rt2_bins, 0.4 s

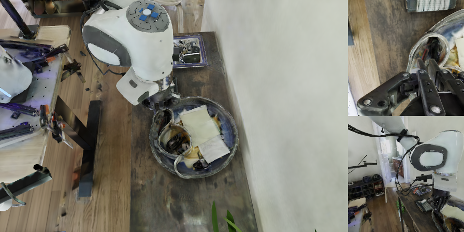R 536 -200 103, -2 2 -100, 100 -10 -2, 12. Camera 564 -526 700, 3 45 -89, 100 -6 0

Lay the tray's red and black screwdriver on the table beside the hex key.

0 129 121 119 129 129 107 222
